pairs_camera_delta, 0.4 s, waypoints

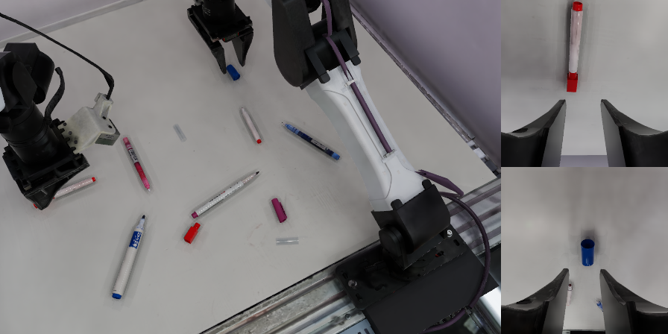R -38 -203 900, 0 49 87, 87 -44 25, 34. L -334 37 749, 1 52 85, 57 70 -43, 38. Camera 718, 0 -50 -86

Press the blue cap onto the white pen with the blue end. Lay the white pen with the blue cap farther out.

R: position x=+2 y=+3 z=+2 rotation rx=-0.7 ry=+0.1 rz=-0.2 grip=-1 | L: position x=+112 y=+46 z=-41 rotation rx=+0.6 ry=-16.6 rz=-27.7 grip=+1
